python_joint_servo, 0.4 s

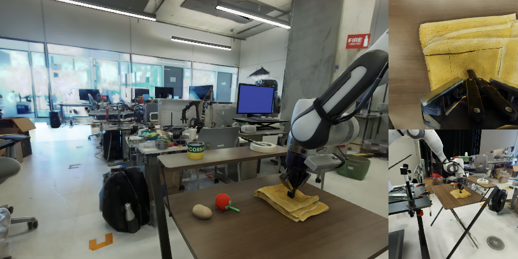R joints -5 56 0 -90 -2 152 -3, 697 -58 28, 8 -1 -100, 0 100 -1, 0. Camera 264 527 367, 90 -40 -18, -40 -92 4
arm.servo_j([-0.087, 0.986, 0.000, -1.568, -0.031, 2.649, -0.056])
arm.gripper.move(0.000)

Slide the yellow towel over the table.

arm.servo_j([0.012, 0.790, -0.011, -1.937, -0.036, 2.754, 0.043])
